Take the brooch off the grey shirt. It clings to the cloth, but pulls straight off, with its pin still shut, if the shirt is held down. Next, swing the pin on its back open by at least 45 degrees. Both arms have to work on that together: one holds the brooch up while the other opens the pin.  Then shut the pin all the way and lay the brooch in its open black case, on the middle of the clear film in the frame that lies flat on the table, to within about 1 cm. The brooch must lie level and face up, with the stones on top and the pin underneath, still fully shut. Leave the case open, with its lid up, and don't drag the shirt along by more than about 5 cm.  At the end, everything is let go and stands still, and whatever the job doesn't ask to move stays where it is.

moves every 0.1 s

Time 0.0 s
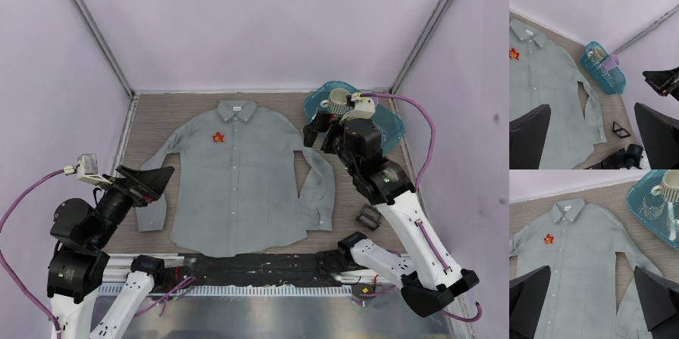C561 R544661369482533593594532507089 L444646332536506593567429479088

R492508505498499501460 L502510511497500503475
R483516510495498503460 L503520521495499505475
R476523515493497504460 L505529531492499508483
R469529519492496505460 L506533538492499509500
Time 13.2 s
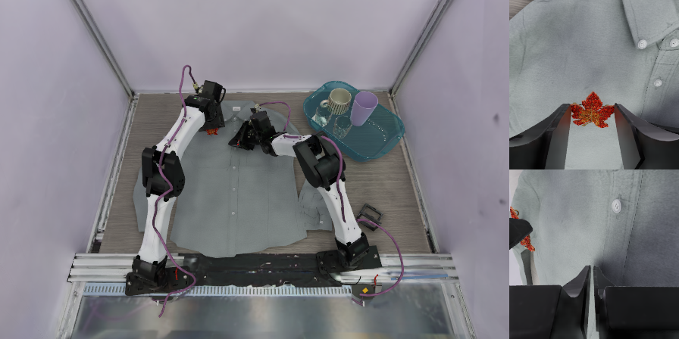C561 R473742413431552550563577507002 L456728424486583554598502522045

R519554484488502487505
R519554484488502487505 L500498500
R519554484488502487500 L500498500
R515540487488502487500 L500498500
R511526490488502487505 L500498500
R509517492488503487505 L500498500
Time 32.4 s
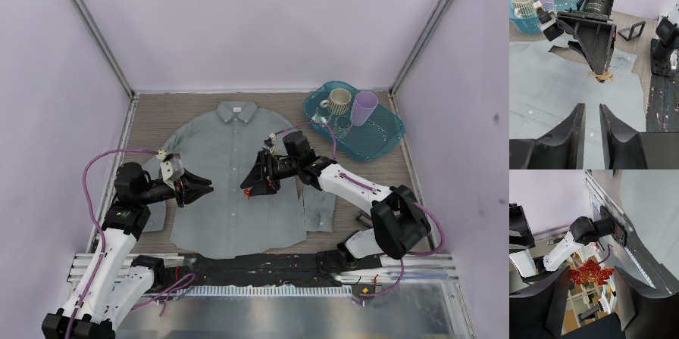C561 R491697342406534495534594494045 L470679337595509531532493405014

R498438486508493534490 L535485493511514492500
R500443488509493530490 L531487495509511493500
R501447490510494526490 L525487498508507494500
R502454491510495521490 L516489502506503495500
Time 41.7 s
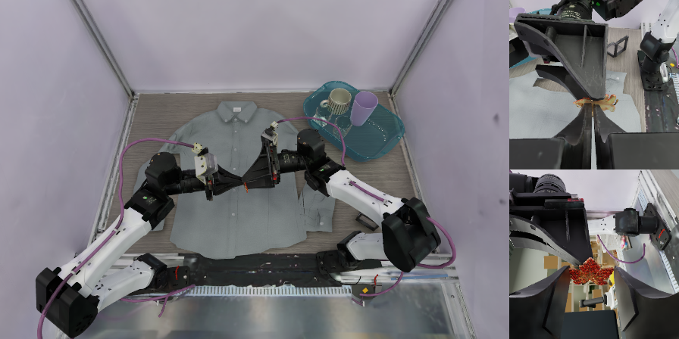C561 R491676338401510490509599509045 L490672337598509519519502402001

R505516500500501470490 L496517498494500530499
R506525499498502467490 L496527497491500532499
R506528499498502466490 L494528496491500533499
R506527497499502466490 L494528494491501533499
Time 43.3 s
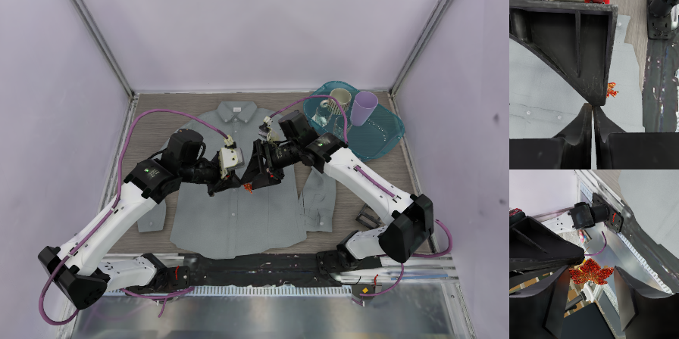C561 R493680338414550492549586511045 L490677337584551516518502402001

L499501496
L499501497
L499501497
L499501498
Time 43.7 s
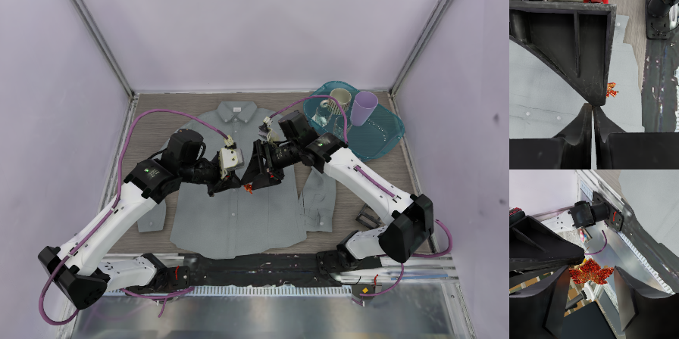C561 R493680338414550491549586511045 L490677336584551516517501402001

L499501498
L499501498
R499502501499501507490 L499502499501499493499
R498502501498501515490 L500502499502499485499
R497502501497501522490 L501501499503499477499
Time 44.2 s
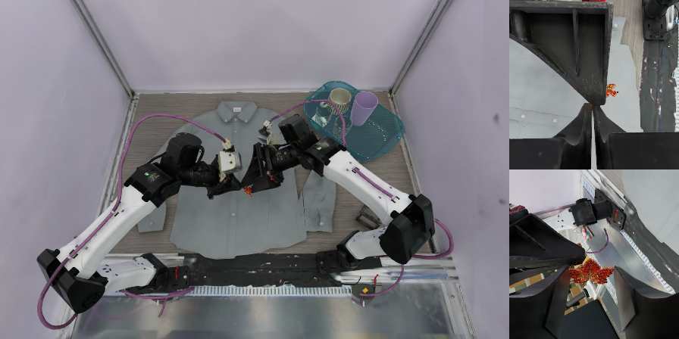C561 R493683336412546489545589508045 L489680335587547514517499401001

R497495503498501527490 L503494502505499471499
R497487507499502529490 L504486506507498468499
R498484509499503530490 L505483507508498467499
R498482509499503531490 L506481508509498467499
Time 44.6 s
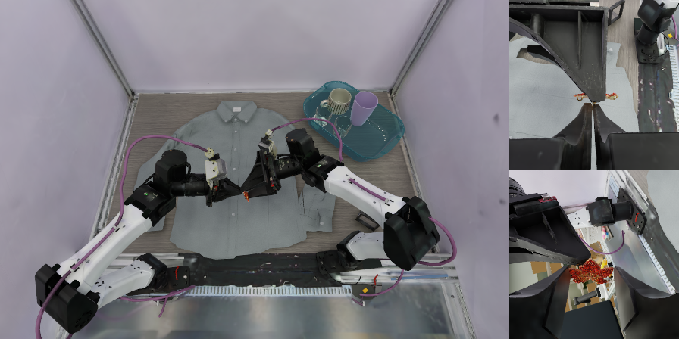C561 R491687335404525487525597503045 L489683334596524516517496402001

R498479509499503532490 L507478508510498466499
R499476509500503525490 L506475508510498474499
R499473508502502519490 L504473507509498481499
R500473506503503514490 L504473505509499487499
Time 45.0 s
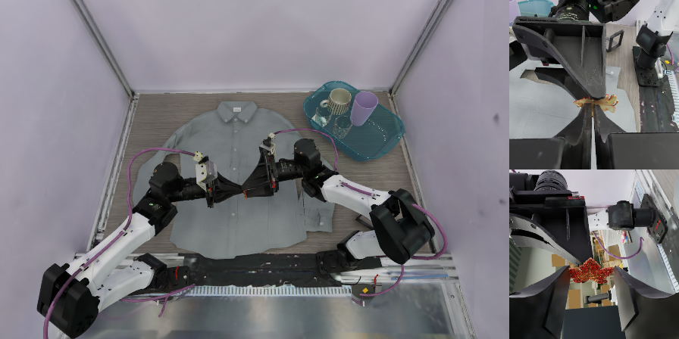C561 R491686336401507487507600501045 L490682336598505518518495402001

R501479504503503509490 L503479505508499490499
R501487503501502506490 L502487503505499493499
R501492502500502504490 L502492503504499495499
R501494502500502503490 L502494503503499496499
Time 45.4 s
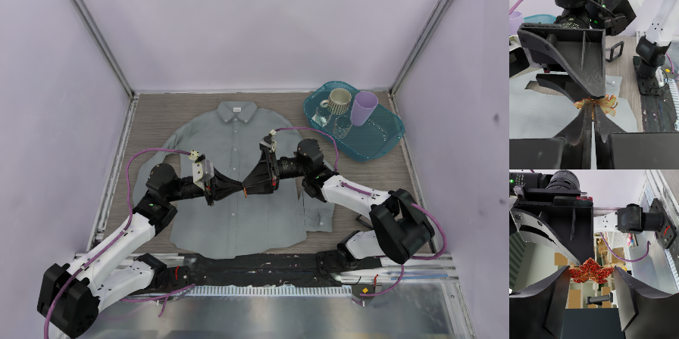C561 R491683337401502488502600502045 L490679336598499518518497402001

R500495502 L501495503504499497499
R500496502 L501495503504499498499
R500497503 L501496503503499499499
R500498502 L501497503
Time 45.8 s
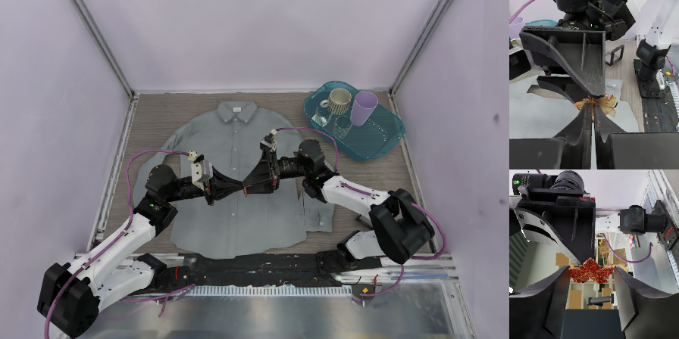C561 R491682337401500488500600502045 L490678336598497518518498402001

R500499502 L501499503
L501499502
hold
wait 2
L500499501501499500516
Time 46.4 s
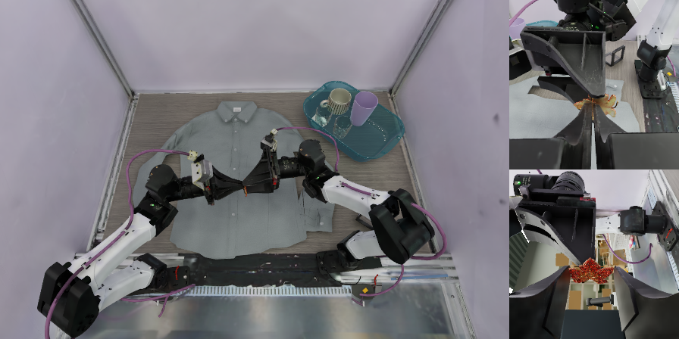C561 R491682337401500489500600502045 L490677336598497518518499402002

L500500501501499500516
L500500500500500500514
R499500498 L500502497
R499500498 L501502497496501500500
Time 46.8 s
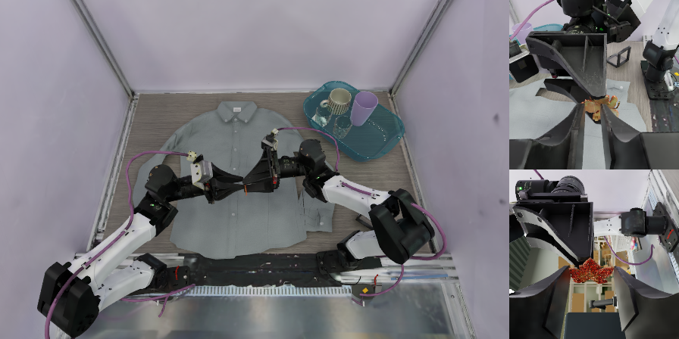C561 R491682338400500490500600500045 L490677337598496520520503402016

R499500498 L501502496496501500500
L500503497496501500500
L499502498496501500500
L497502498496501500500
L497502498497501500500
L497503498497501500500
L498503498497501500500
L498503498497501500500
L498502498497501500500
L498502498497501500500
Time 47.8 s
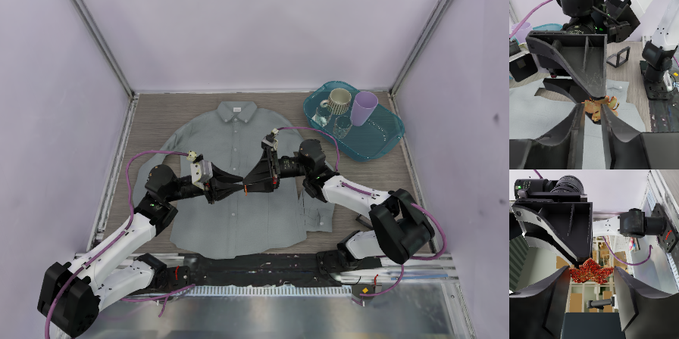C561 R491682338400500490500600501045 L490677337598496520520502402016

L498503498497501500500
R500498499 L498503499
R500498498 L498502500
R500497498 L499503500
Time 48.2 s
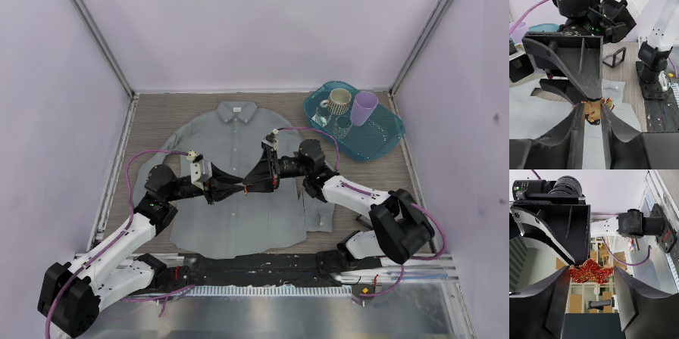C561 R491682338400501491501600501045 L490677336598496518518500402016

R500497498 L499503501
R500497499 L499503501
R500498499 L499503501
R500497499 L499502501
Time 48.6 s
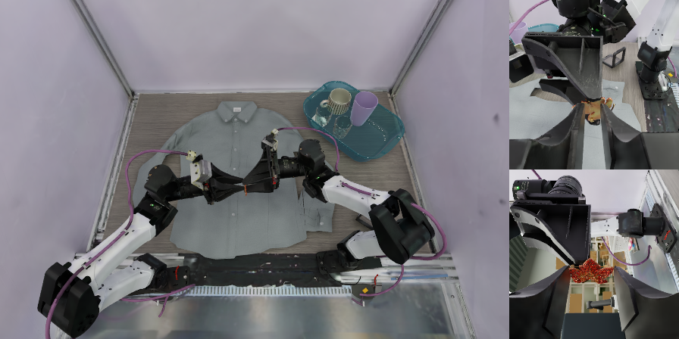C561 R491682338400501491501600501045 L490677336598495518518500402016

R500498499 L499502501
R500497499 L499502501
R500498499 L499502501
R500498499 L499502501
R500498499 L500502501
R500498499 L500502502
L500502502
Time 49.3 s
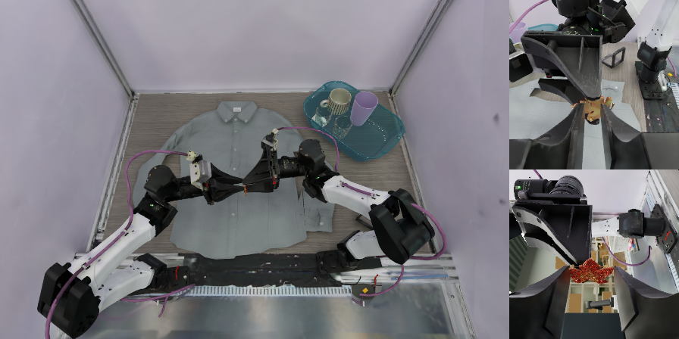C561 R491682338400500491500600502045 L490677336598495518518500402016

L500502502
L500502501
L500502501
L500502501
hold
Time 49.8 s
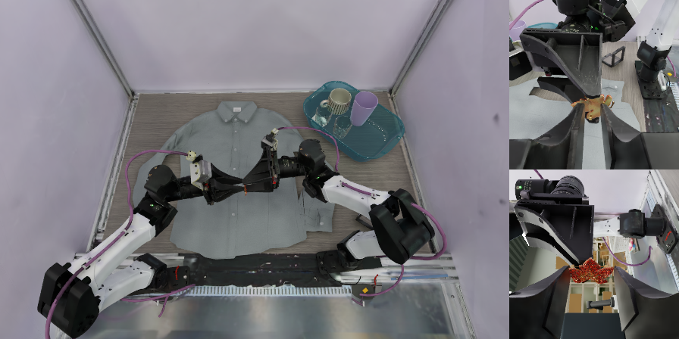C561 R491682338400500491500600502045 L490677336598496518518500402016

hold
R502500499 L498501502
R503500500 L496501502
R505500501 L492501501
R508500501 L489500500
R515500502 L486499496
